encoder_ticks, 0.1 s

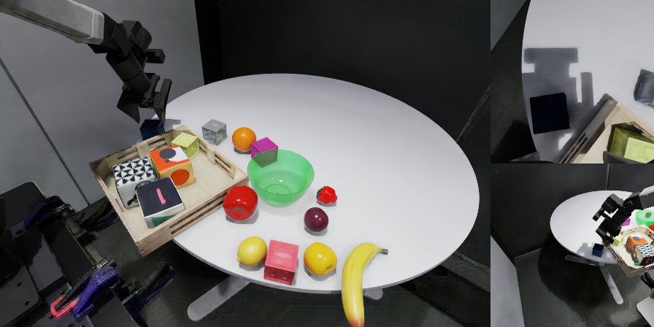R joints 26 119 87 -33 -2 -7, 406 198 99, 37 22 -90, 54 -84 2, 74. Camera 126 -430 484, 55 52 -65, 68 -73 0
2343,3400,3037,1674,2026,1972,74

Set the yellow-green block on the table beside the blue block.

2287,3274,2851,1896,2021,1992,74
